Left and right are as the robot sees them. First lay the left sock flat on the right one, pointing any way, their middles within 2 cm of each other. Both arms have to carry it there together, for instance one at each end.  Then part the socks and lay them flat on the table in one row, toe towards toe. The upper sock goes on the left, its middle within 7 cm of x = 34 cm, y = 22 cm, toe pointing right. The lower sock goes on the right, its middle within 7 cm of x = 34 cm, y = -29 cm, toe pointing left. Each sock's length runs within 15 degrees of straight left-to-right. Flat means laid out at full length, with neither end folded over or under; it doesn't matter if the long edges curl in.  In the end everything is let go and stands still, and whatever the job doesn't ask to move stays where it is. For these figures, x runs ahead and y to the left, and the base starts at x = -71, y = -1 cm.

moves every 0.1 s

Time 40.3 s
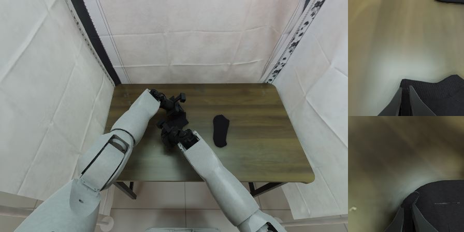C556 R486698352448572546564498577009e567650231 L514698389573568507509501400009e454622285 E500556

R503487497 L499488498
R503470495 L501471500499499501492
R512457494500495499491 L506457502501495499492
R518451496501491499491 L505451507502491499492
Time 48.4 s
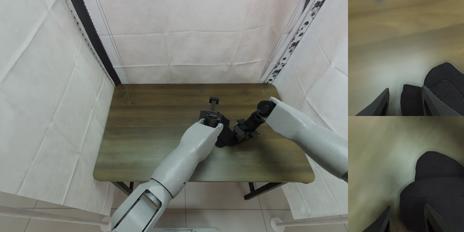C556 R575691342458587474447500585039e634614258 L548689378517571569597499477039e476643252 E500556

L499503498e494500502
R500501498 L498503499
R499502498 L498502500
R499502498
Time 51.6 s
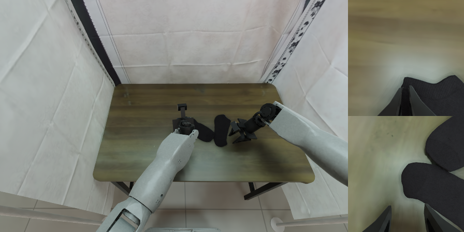C556 R569688342447584487477500597039e638614252 L508697374492571570599500512009e463649240 E500556

R496501497500508501500 L477496499502493499492e508503487
R495500498499511502500 L472494499503491500492e511504484
R493499498499512503500 L464496495502488500492
R497502497499507502500 L485498495501493498492
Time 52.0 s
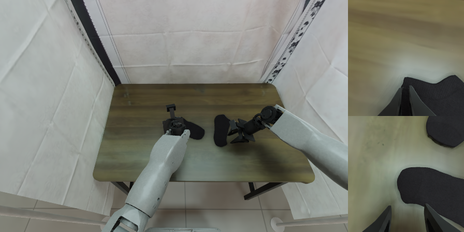C556 R567688342444582495490500600039e639615248 L495697373482570569597501524009e464650235 E500556

R496502496500507501500 L482496497502493498492
R494501498500511502500 L474494499502490499492
R493500497500513503500 L463494498502488500492e515502489
R496503495499507501500 L478495499502492499492e517501491
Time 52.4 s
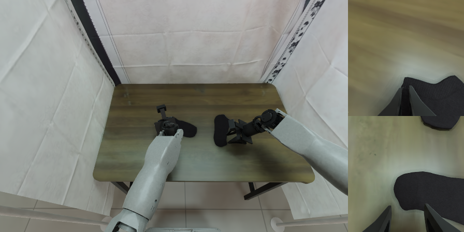C556 R565688342441581503504499600039e639617244 L481696372472569567593501537009e465650232 E500556

R496504495499507501500 L483497496502492499492
R494501499500511502500 L484496496502492498492
R492499499501513503500 L468494497502488499492
R495504494499507501500 L475494500502491500492e514499497
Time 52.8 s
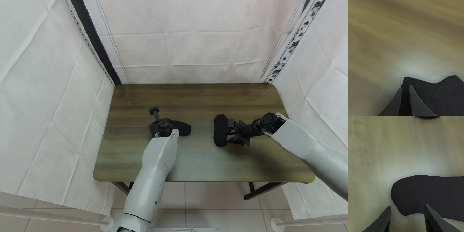C556 R563687342440579512518499598039e640618240 L473697370465569563588501547009e469651229 E500556

R495505493499507501500 L476495500502492500492e517499497
R494502498500511502500 L476495497502490499492
R492502498501512503500 L476496496502489498492
R491506494500512503500e493514480 L470495497502488500492
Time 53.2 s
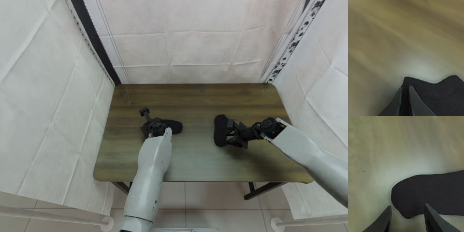C556 R562688342442578521532499595039e639621235 L462697368457569559581501558009e473650229 E500556

R490506494500511503500e491515481 L470495499502489500492e512498503
R489505493500510503500 L477495500503491500492e514498503
R492505494499507502500 L487495500502494499492
R494503496500507501500 L496496502502496499492
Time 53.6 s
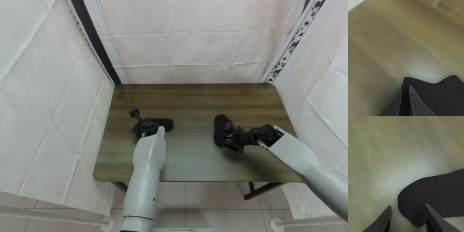C556 R559690340443577528544500590039e637625229 L452697367451568554574501567009e475650229 E500556

R496501500501507501500 L492496502502495500492
R495500499501506502500 L488496501502495500492
R494504496499504501500 L489496501502496500492e509498503
R495504497499504501500 L490496501501496500492e511498503
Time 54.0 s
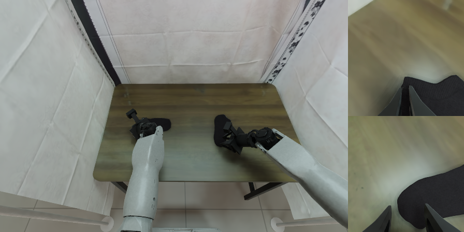C556 R558690340444576533551500586039e635627227 L447697366448568552571500571009e476650229 E500556

R496501499500504501500 L494496501501497500492
R496501500501507501500 L500496503
R494503498501510502500 L501496503
R493504496500506502500 L501496503
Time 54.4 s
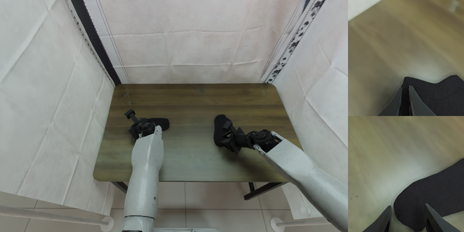C556 R557690342447574540559499580039e633629224 L446697365447568551569501572009e477649230 E500556

R493505493 L501496503
R498502498 L501496503
L501497503
L501497502
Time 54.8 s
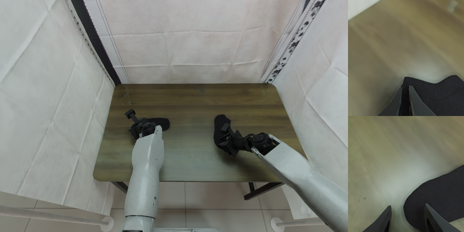C556 R555691340446574539559501581039e631631222 L447697366447568551569500572009e478649230 E500556

L500498501
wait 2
R502506501501502499500
R503513502501503499500
R502518501500503500500
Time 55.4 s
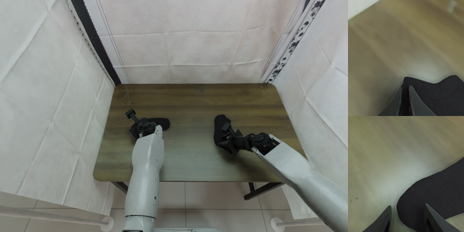C556 R557693341448574542562499579039e631631222 L447697366447568551569500572009e478649230 E500556

R499520499
R498518497500501500500
R499515498
R498510497500500500461 L500500500500500500532e506499501
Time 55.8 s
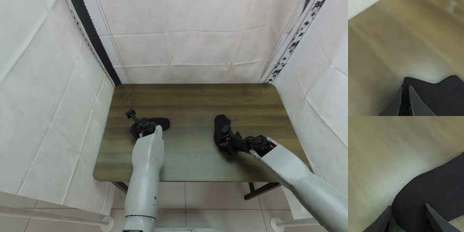C556 R557698342448574543563499578032e629632222 L447697366447568551569500572011e478649230 E500556

R497506497499500500461 L500500500500500500532e506499501
R498506496499500500474 L501500500500500500527
R499505496499500499488 L502500501500500500507
R499505496499500499488
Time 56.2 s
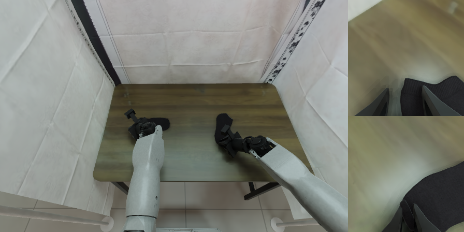C556 R557698342448574543563499578013e629633222 L447697366446567551569500572039e479649230 E500556

R499505496499500500488
R499505496
R501496500500505500490 L500485497502503502500
R502487504500510500490 L500471494504505504500
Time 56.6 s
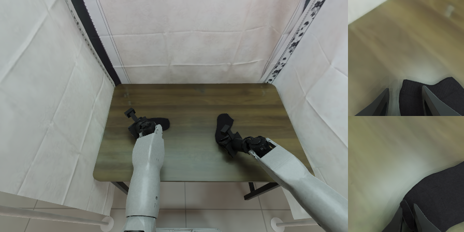C556 R558698342451575545566498575013e627634221 L448692366447566554570499571039e478649228 E500556

R502488506500514501490 L499466488505510505500
R501489511501516503490 L497476480504514505500
R501493514502518503490 L492486473502515504500
R500496513501518503490 L489490472502515504500e466506457
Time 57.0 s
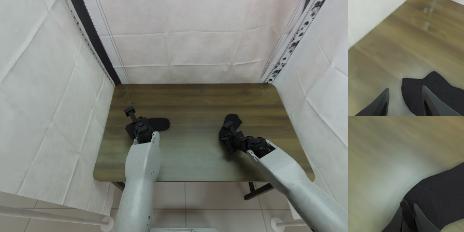C556 R561695347463574557582497557013e620639216 L449681361456560567583497556039e470652216 E500556

R500497514501519503490 L493491474502516503500
R501496516502519503490 L496491476502517503500
R502496518502519503490 L497493476501517503500
R502497518502519503490 L494495475501516503500
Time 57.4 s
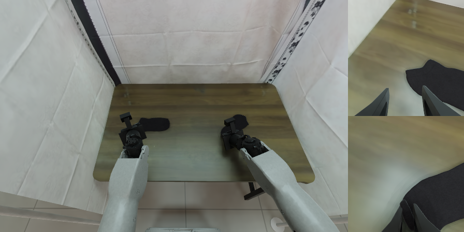C556 R563695353479572566594497533013e606645213 L449677353472556578594497535039e456652203 E500556

R505497520502520503490 L495496476501516503500
R506497521502519503490 L497498477501516502500
R507497522502519503490e463509510 L497499480500514502500
R508497523502519502490e465507513 L496499482500512502500
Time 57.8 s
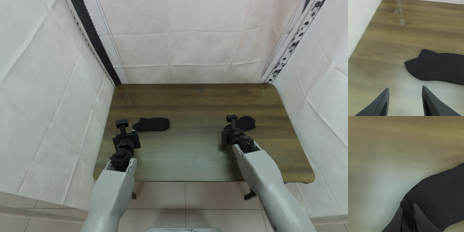C556 R567697358497571570600498507013e591650214 L448675346488554583599499515039e441650193 E500556

R510494526503519502490 L497500489500506501500
R513491529504519502490 L498501494
R509493526503517502490 L499501498
R508495523503516502490 L501501499
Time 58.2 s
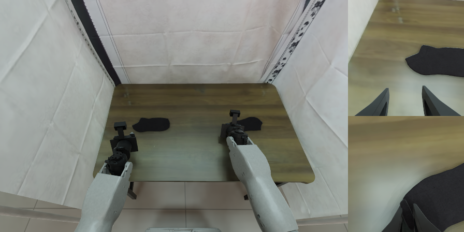C556 R573697366515570570598497482013e577652220 L447675343490554583599500512039e436648191 E500556

R508494520503513501490
R508493518503511501490
R504494513502506501528
R504494509502503501528
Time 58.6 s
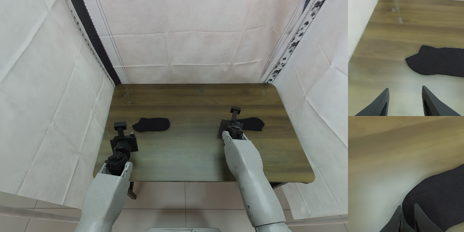C556 R574697370522569569596499471025e570652225 L447675343490555583599500512039e436648191 E500556

R504494505502501501524
R504494504501501501505e506500503
R504494504
R505494504
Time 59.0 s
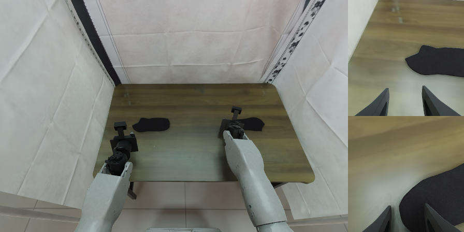C556 R575697370523569569595499470039e571652225 L447675343490555583599500512039e436648191 E500556

R502495504
R501482498504498499500
R503469493507496498500
R504471492506496498500
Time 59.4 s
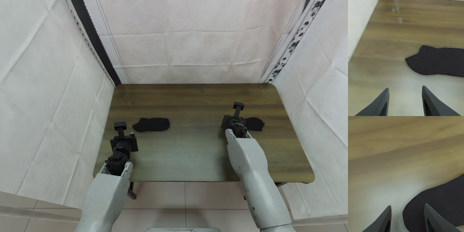C556 R575686372521563574596500473039e574652222 L447675343490555583599500512039e436648191 E500556

R510482480504493498500
R509484472504490499500
R512484470504489498500
R514491469503490498500
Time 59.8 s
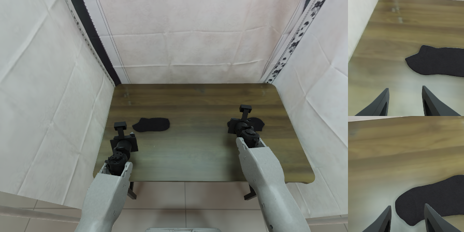C556 R578679363512558581599500486039e586651212 L447675343490555583599500512039e436648191 E500556

R511494472502490499500
R509495474502491499500
R509497480501493499500
R508498484501494499500
